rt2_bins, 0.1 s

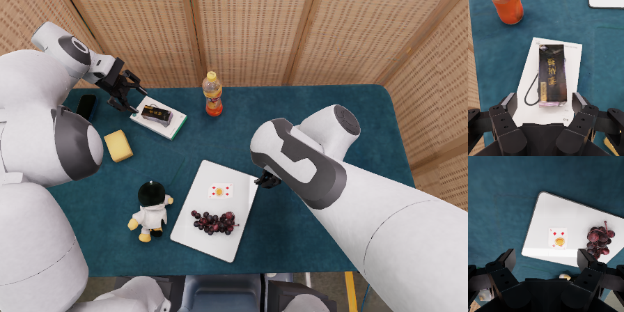R 408 -61 168, -4 42 -91, -100 -8 0, 78. L 642 377 93, -8 -57 -82, -98 18 -2, 70. Camera 169 -7 878, 35 3 -93, 10 -100 1

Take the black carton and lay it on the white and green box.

0 128 128 128 128 128 128 22 128 129 130 128 128 128 44
